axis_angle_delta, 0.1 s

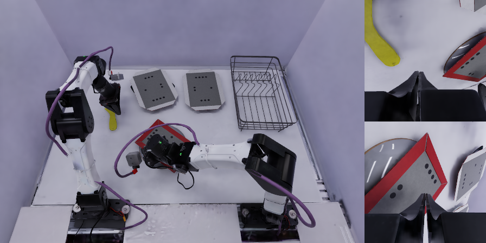R 236 124 87, 48 59 -65, 65 26 71, 0. L 388 299 84, 1 -31 -95, -1 -95 30, 0. Camera -129 14 855, 52 1 -85, 3 -100 1

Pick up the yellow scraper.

right position: -0.8 1.1 2.1; rotation: 0.74 -0.29 0.60 7.4
left position: 1.1 1.5 -0.6; rotation: 0.79 0.08 0.61 6.3
